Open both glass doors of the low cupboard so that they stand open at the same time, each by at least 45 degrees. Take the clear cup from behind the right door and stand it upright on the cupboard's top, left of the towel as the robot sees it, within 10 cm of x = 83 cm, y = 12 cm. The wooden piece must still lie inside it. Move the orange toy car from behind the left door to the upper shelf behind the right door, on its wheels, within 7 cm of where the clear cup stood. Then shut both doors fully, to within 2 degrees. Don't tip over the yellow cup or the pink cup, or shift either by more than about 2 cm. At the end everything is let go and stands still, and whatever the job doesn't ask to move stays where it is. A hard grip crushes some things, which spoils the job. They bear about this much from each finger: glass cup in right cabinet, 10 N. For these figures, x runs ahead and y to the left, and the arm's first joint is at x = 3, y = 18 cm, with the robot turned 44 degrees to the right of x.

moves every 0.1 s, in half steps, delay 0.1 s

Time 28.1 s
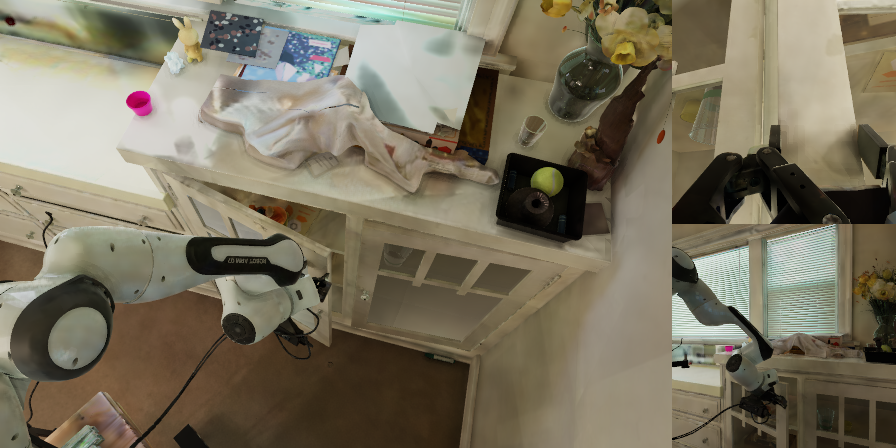C563 R488774356537571561414501551059e406641285

R493494485e479496498
R494494487
R494494489
R495494491
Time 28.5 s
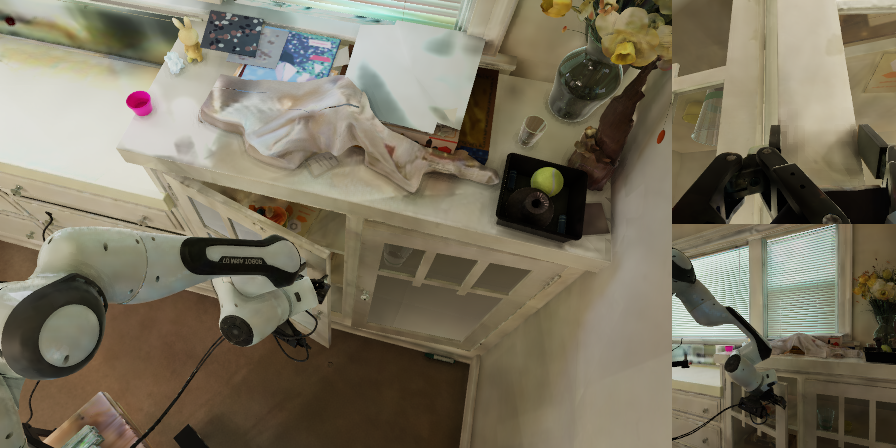C563 R487774355537571561414501551059e404641285

R498496492
R499496496
R499496496
R499496498498500501530
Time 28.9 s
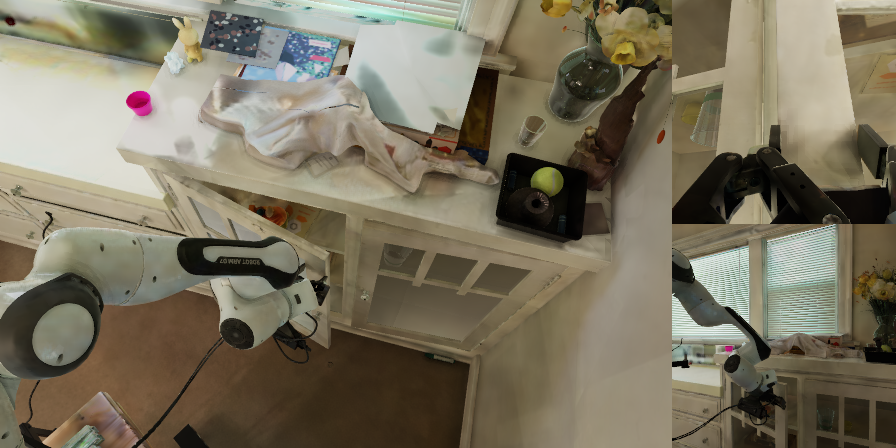C563 R487774354536571561414500551059e403641285

R499496498498500501530
R499496498498500501530
R497498499500500500521
R494502500501502502511
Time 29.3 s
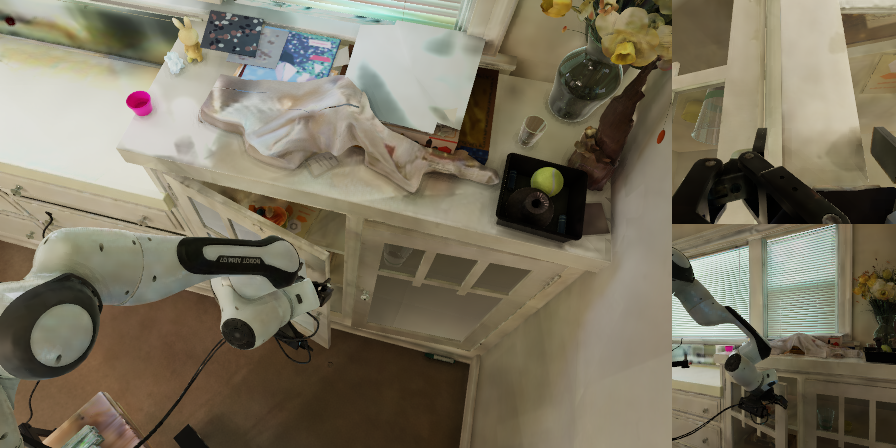C563 R487773354536571561413501550082e403640285

R494504502
R494506502
R496504501
R496504501
